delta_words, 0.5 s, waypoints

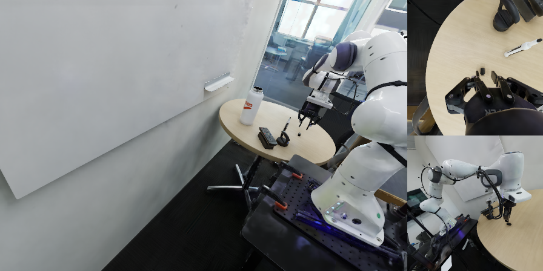R 731 518 1046, -17 94 -30, -86 1 51, 40. Camera 581, 11 55 83, 98 -19 0

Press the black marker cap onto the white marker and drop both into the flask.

R down 14 near 3 tipnear 1 cw 2 tipleft 1 close 1
